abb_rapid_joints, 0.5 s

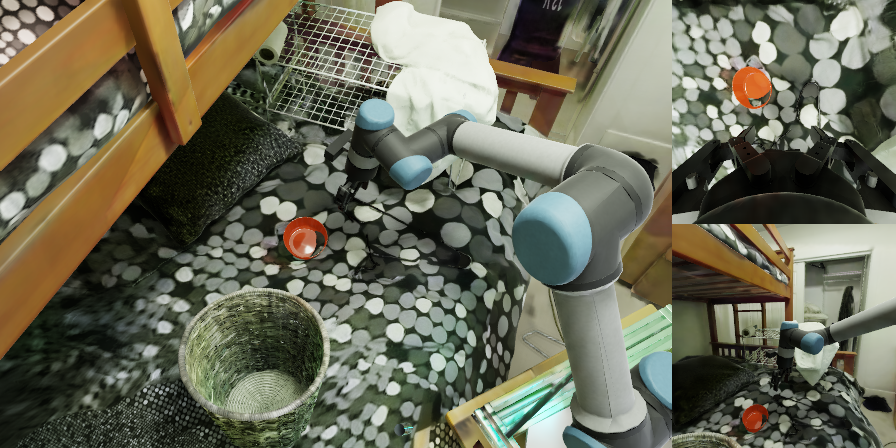R joints -162 -54 80 -123 -85 -18, 376 -646 175, 11 -8 -99, -80 -59 -4, 85. Camera 663 122 1193, -18 -56 -81, -95 30 0
MoveAbsJ [-161.7,-53.7,79.8,-122.8,-85.5,-17.7], vmax, fine, tool0;
g_MoveTo 85.0;

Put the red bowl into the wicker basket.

MoveAbsJ [-156.4,-45.9,75.5,-127.2,-84.9,-22.1], vmax, fine, tool0;
